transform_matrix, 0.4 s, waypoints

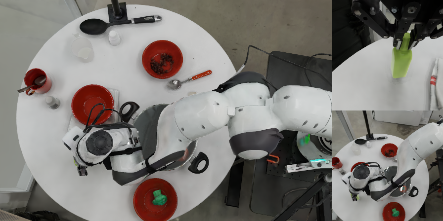R 806 208 135, 35 12 -93, 27 -96 -3, 19. Camera 500 254 1437, 3 -21 -98, -98 -18 1
matrix: 0.896 0.270 0.352 0.806 0.242 -0.963 0.123 0.208 0.372 -0.025 -0.928 0.135; gripper: 0.019

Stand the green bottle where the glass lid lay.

matrix: 0.898 0.249 0.363 0.816 0.231 -0.969 0.094 0.208 0.375 0.000 -0.927 0.116; gripper: 0.000
